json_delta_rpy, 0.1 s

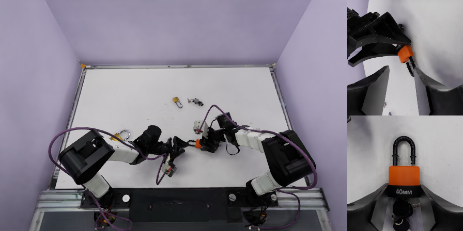R 243 -118 21, 15 70 -70, 98 -21 -1, 46. L 200 -29 72, -6 -92 -39, -39 38 -84, 36. Camera -156 7 953, 51 1 -86, 0 -100 -2

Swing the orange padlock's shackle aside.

{"right": {"position": {"x": -0.7, "y": 1.1, "z": 4.0}, "rotation": {"roll": 2.1, "pitch": -0.3, "yaw": 1.2}, "grip": 0.01}, "left": {"position": {"x": 2.2, "y": 3.2, "z": 1.1}, "rotation": {"roll": 0.0, "pitch": 0.0, "yaw": 0.6}, "grip": 0.50}}
